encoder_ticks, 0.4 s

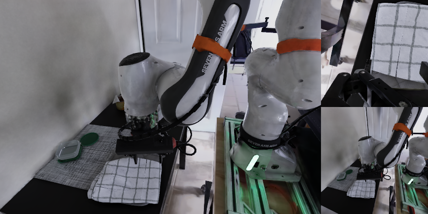R joints 20 -4 7 -160 -1 155 99, 342 171 97, 1 -1 -100, 95 31 0, 73. Camera 177 491 536, 28 -80 -54, -95 -30 -5
2270,1999,2130,231,2038,3812,3176,73

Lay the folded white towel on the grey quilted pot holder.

2279,1900,2127,285,2070,3656,3148,85
